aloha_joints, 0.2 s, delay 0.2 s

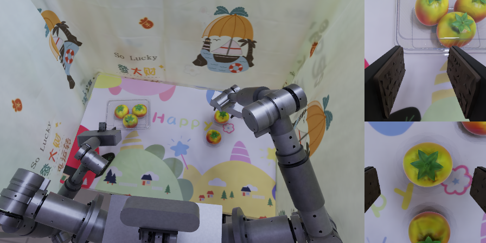R joints 42 94 -63 -90 -10 -21 -118, 508 -201 114, 21 0 -98, -33 -94 -7, 78. L joints 89 112 -57 -136 27 103 -39, 353 306 134, 59 1 -81, 10 -99 7, 36. Camera -35 -39 1180, 40 2 -91, 9 -100 1
[1.555, 1.961, -0.987, -2.376, 0.471, 1.794, -0.685, 0.47, 0.738, 1.639, -1.093, -1.567, -0.175, -0.372, -2.066, 1.00]

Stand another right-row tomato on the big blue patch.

[1.555, 1.961, -0.987, -2.376, 0.471, 1.794, -0.685, 0.46, 0.715, 1.638, -1.083, -1.569, -0.232, -0.353, -2.019, 1.00]
